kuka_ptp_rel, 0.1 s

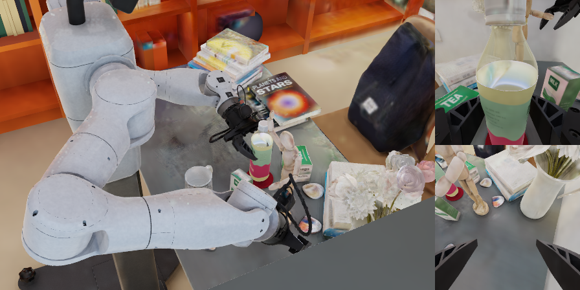R joints -9 40 -14 -126 57 31 27, 256 -414 207, 53 21 -82, 38 -92 1, 89. L joints 78 -73 -62 -80 -6 2 -59, 391 -81 113, 13 -95 -29, -99 -14 0, 58. Camera -137 -935 1090, 30 66 -69, 91 -41 0

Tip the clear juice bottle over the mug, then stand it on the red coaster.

R: GRIP(89.2)
L: PTP_REL {A1 -0.02, A2 -0.13, A3 0.07, A4 0.67, A5 0.09, A6 -0.68, A7 0.07}
L: GRIP(16.9)
